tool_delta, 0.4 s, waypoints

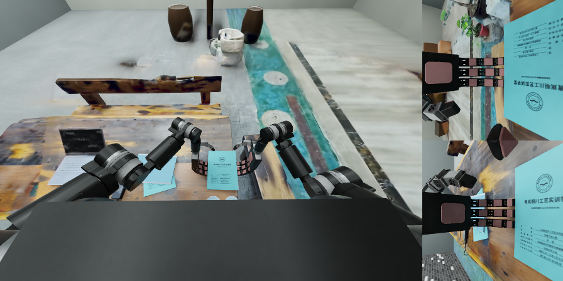R 149 804 419, -33 56 76, -33 69 -65, 117, tips -38 85 165, 75 206 223, 72 235 199, 70 254 167. L 7 813 415, 33 54 77, -22 -75 62, 117, tips -33 -92 163, 61 -216 209, 58 -239 181, 54 -261 152. Base. Camera 963, 0 84 55, 100 0 0

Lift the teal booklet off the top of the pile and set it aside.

R518498492498497498499t500500500i499500500m499500500r499500500 L485492498499502496500t500500500i499500500r499500500 B500500500
